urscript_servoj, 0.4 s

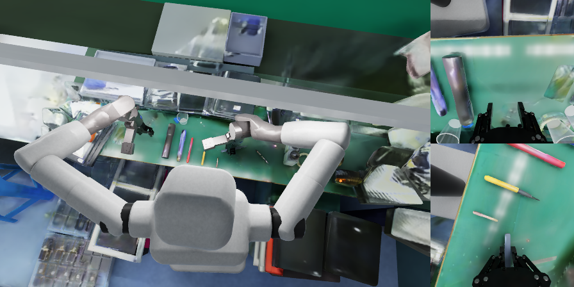R joints 99 34 -127 -108 44 37 35, 330 -91 39, -3 15 -99, 97 24 1, 12. L joints -105 58 126 -97 33 -55 -45, 385 303 77, -1 0 -100, 13 99 0, 47. Camera -1 -39 1139, 31 1 -95, 3 -100 0
servoj([1.7207, 0.5982, -2.2186, -1.8837, 0.7645, 0.6499, 0.6070]) # right
rq_move(212) # right
servoj([-1.8318, 1.0201, 2.1924, -1.6959, 0.5829, -0.9601, -0.7928]) # left
rq_move(84) # left

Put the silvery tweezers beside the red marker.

servoj([1.7150, 0.4392, -2.2080, -1.8030, 0.6048, 0.4815, 0.7637]) # right
rq_move(255) # right
